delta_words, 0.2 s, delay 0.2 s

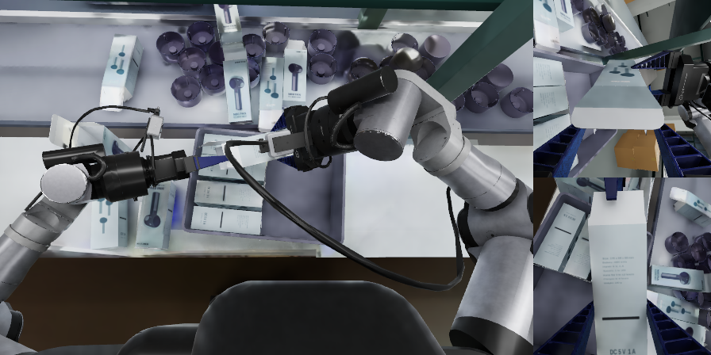R 42 632 237, -56 82 10, -24 -29 93, 61. L -76 628 202, 91 26 33, 34 -92 -20, 80. Camera 884, 3 97 25, 100 -3 0

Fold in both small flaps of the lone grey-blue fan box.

R right 0 tipaway 0 close 4 L left 4 tipaway 0 close 11
